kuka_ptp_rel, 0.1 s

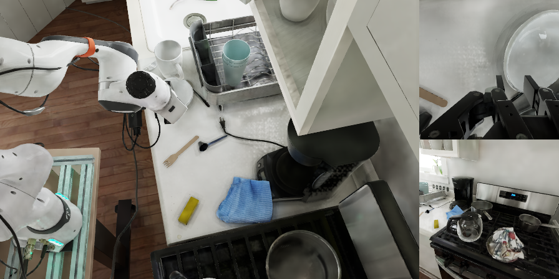R joints -22 -15 63 -148 56 153 -4, 392 327 89, 16 38 -91, 0 92 39, 30. Camera 473 -337 1136, 3 45 -89, 100 -6 0

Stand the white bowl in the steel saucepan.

PTP_REL {A1 0.04, A2 0.47, A3 -0.04, A4 -0.09, A5 0.13, A6 0.13, A7 -0.27}
GRIP(29.4)
